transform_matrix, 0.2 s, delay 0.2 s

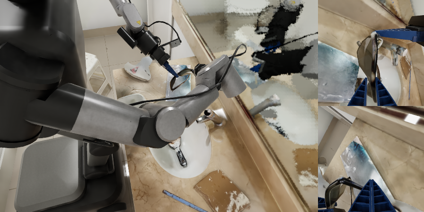R 505 36 134, 12 66 -74, 56 -67 -49, 0. L 405 84 134, 57 -63 -53, -9 -69 72, 13. Camera 179 -461 740, 15 54 -83, 97 -25 1
right matrix: 0.821 0.557 0.125 0.505 0.353 -0.667 0.656 0.036 0.448 -0.495 -0.744 0.134; gripper: 0.000
left matrix: 0.818 -0.090 0.569 0.405 0.362 -0.688 -0.629 0.084 0.448 0.720 -0.530 0.134; gripper: 0.013

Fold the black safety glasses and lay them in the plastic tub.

right matrix: 0.822 0.556 0.123 0.458 0.356 -0.670 0.652 0.038 0.445 -0.492 -0.748 0.120
left matrix: 0.817 -0.090 0.570 0.405 0.363 -0.687 -0.629 0.085 0.448 0.721 -0.529 0.134; gripper: 0.000
